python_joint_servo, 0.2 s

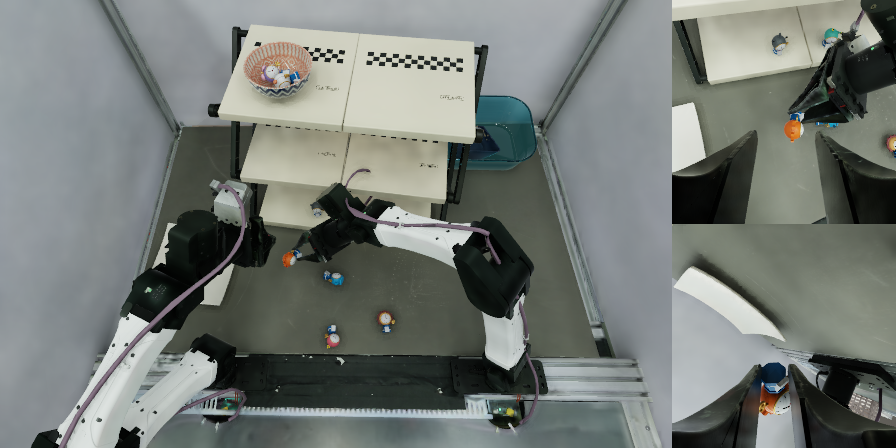R joints 51 112 82 -25 -15 106, 258 132 111, 13 59 -80, -75 -47 -47, 21. L joints -25 40 54 -41 1 -9, 220 196 264, 79 -38 -47, -36 -92 15, 47. Camera -145 21 958, 49 3 -87, 2 -100 -3
right.servo_j([0.883, 1.961, 1.430, -0.434, -0.265, 1.854])
right.gripper.move(0.021)
left.servo_j([-0.432, 0.698, 0.935, -0.713, 0.019, -0.154])
left.gripper.move(0.047)

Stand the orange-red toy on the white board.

right.servo_j([0.884, 1.950, 1.425, -0.434, -0.258, 1.852])
right.gripper.move(0.000)
left.servo_j([-0.403, 0.685, 0.705, -0.608, 0.182, -0.049])
left.gripper.move(0.053)
